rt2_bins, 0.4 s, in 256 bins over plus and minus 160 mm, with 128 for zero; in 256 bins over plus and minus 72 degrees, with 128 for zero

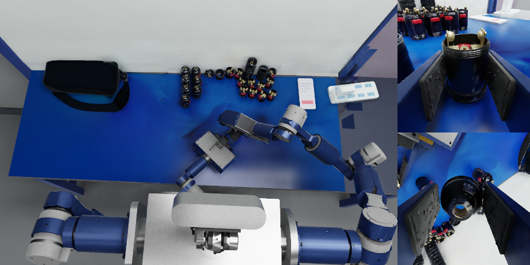R 404 -52 179, 40 47 -79, 17 81 57, 40. L 416 -109 28, 71 -67 -22, -68 -73 1, 35. Camera 1 37 1297, 30 0 -95, 5 -100 1

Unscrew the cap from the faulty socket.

0 128 128 128 128 128 128 255 129 128 127 127 128 128 255
